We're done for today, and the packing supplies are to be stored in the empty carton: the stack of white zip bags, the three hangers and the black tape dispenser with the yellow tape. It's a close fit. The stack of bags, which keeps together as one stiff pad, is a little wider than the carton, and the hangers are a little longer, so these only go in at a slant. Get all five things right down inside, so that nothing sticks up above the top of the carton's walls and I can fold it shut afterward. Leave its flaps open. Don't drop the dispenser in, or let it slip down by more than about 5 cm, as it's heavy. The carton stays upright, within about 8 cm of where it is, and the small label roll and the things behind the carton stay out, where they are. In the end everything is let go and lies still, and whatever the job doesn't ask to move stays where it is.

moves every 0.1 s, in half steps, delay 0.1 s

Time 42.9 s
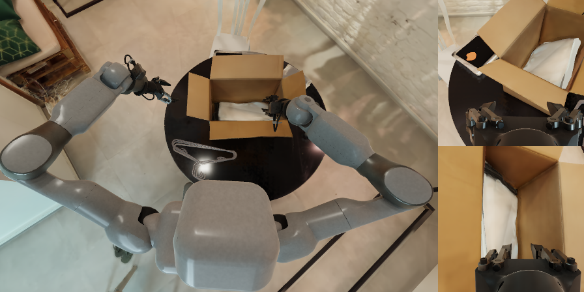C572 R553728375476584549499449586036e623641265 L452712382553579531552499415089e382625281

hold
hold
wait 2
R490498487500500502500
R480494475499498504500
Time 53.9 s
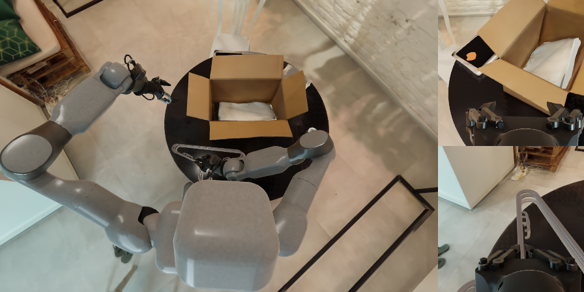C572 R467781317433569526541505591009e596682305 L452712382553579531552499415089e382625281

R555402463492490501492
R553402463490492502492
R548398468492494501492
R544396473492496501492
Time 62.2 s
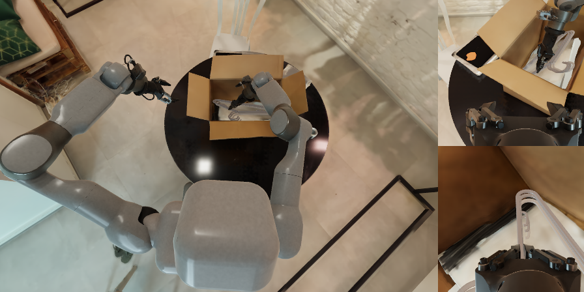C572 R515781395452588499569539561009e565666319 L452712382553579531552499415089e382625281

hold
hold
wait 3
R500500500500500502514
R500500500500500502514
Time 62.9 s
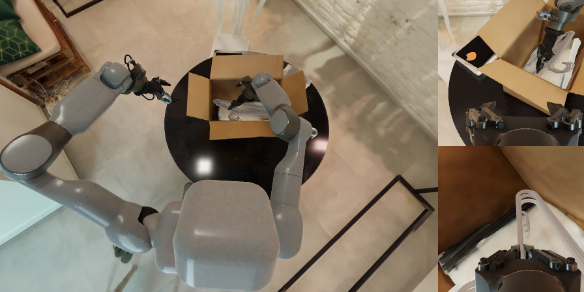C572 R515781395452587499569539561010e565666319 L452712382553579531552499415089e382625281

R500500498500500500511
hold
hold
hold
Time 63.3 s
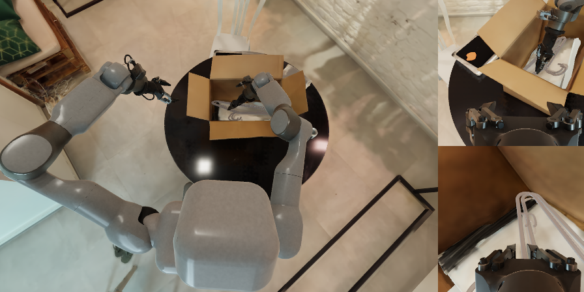C572 R515781395451587500569539561021e565666319 L452712382553579531552499415089e382625281

hold
R500502502500498502507
R501504504501496504507
R506510511501494506500
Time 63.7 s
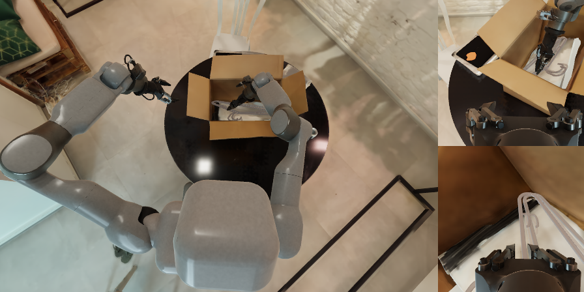C572 R514781396449586499567540562027e565668319 L452712382553579531552499415089e382625281

R508512513501490508500
R510514513501492506500
R510514511500496502500
R505494509
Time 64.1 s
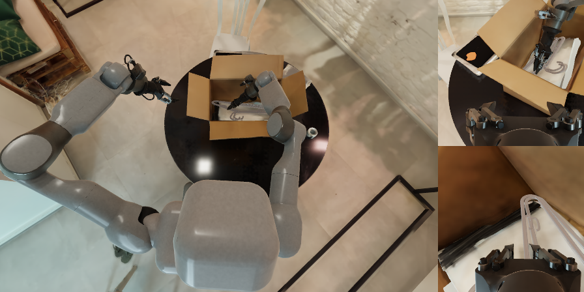C572 R515782397445584496562544565028e563674319 L452712382553579531552499415089e382625281

R504478510
R502450512
R502434514
R509410509504498499540
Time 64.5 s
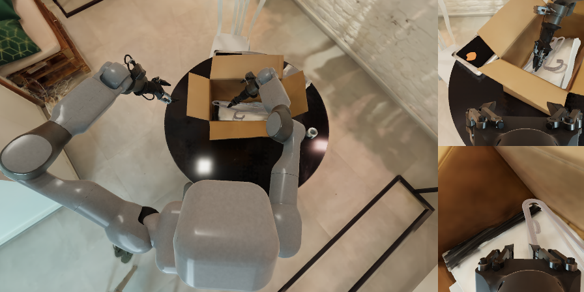C572 R515776399445583496562544565028e563672319 L452712382553579531552499415089e382625281

R518398499506496499540
R547400487516492498540
R571412477524488496531
R584420467524488498519
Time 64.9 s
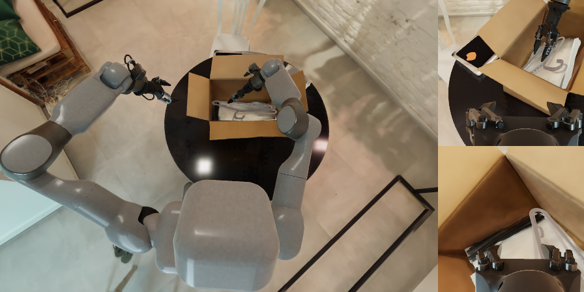C572 R521756396446584501557536574080e572652314 L452712382553579531552499415089e382625281

R586422466526488498509
R585422462524486498500
R583418461524486500500
R581416463522488501500
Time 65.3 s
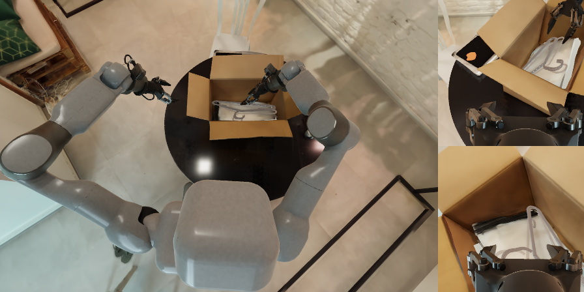C572 R535743390446584509549523584089e586636303 L452712382553579531552499415089e382625281

R581416461520488501500
R577412462521486503500
R575412462519488503500
R571418465516490501500
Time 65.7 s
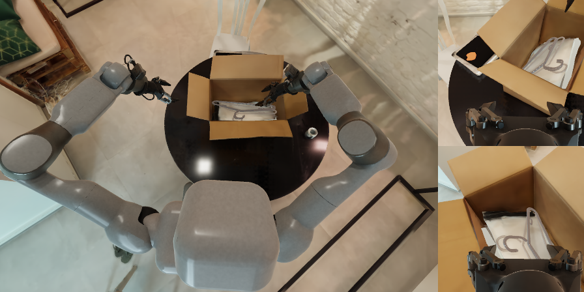C572 R552724381444581516538509592089e599625286 L452712382553579531552499415089e382625281

R568422467516490501500
R549442476512492502500e544498443
R534462485509496503500e534506460
R513482492
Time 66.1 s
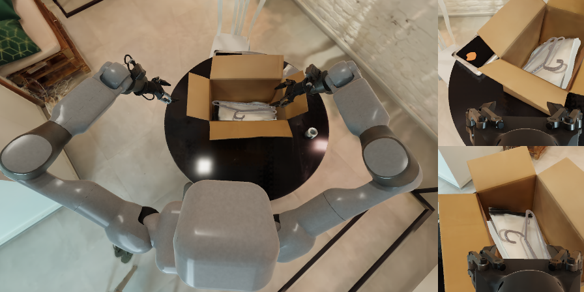C572 R561713376442580519533501594089e606623275 L452712382553579531552499415089e382625281

R506494499
R504502499
R504502499
R504504499
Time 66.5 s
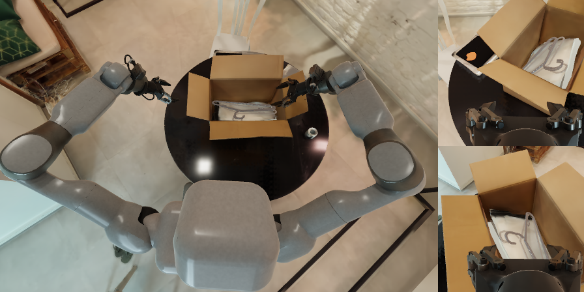C572 R562711376441579520532500595089e608623273 L452712382553579531552499415089e382625281

R504504499
hold
hold
hold
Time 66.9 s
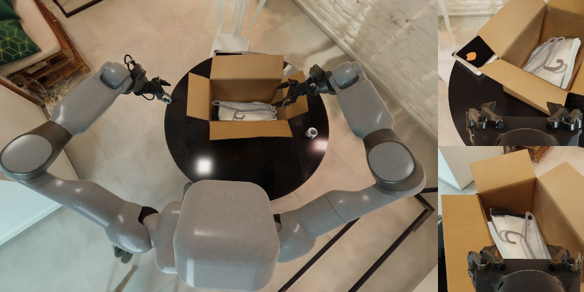C572 R562712376442579520532500595089e608623273 L452712382553579531552499415089e382625281

hold
hold
hold
hold
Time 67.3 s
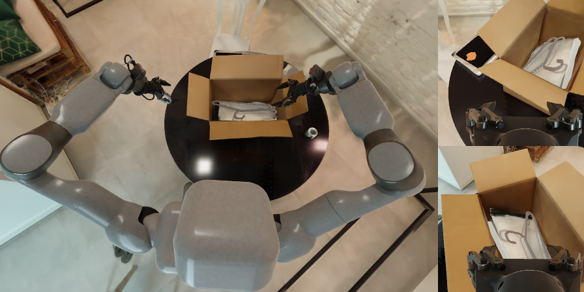C572 R562712376442579520532500595089e608623273 L452712382553579531552499415089e382625281

hold
hold
hold
hold
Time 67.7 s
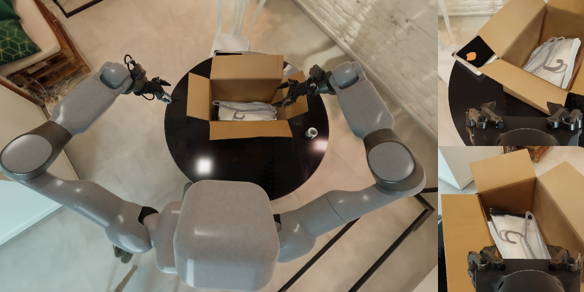C572 R562712376442579520532500595089e608623273 L452712382553579531552499415089e382625281

done
